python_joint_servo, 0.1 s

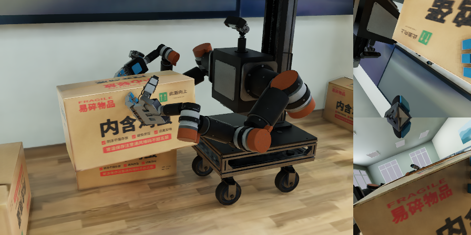R joints 157 -92 62 104 19 -95 -58, 506 -217 726, -23 96 18, -48 -28 83, 142, tips -102 -33 150, -169 -207 122, -141 -227 118, -108 -241 119. L joints -141 -70 -88 64 -80 -78 120, 554 224 720, -62 -64 45, 19 -68 -71, 141, tips -105 36 147, -155 202 129, -123 215 130, -94 233 128. Camera 938 1619 1111, -32 -88 -34, -94 34 0
right.servo_j([2.745, -1.605, 1.073, 1.809, 0.328, -1.660, -1.011])
right.gripper.move(0.142)
right.move_thumb(-0.102, -0.033, 0.150)
right.move_index(-0.169, -0.207, 0.122)
right.move_middle(-0.141, -0.227, 0.118)
right.move_ring(-0.108, -0.241, 0.119)
left.servo_j([-2.458, -1.230, -1.542, 1.123, -1.389, -1.364, 2.095])
left.gripper.move(0.141)
left.move_thumb(-0.105, 0.036, 0.147)
left.move_index(-0.155, 0.202, 0.129)
left.move_middle(-0.123, 0.215, 0.130)
left.move_ring(-0.094, 0.233, 0.128)

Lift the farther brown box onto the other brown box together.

right.servo_j([2.757, -1.598, 1.083, 1.809, 0.339, -1.664, -1.020])
right.move_thumb(-0.102, -0.034, 0.150)
right.move_middle(-0.141, -0.228, 0.118)
left.servo_j([-2.476, -1.246, -1.538, 1.107, -1.380, -1.359, 2.094])
left.gripper.move(0.144)
left.move_ring(-0.094, 0.233, 0.127)
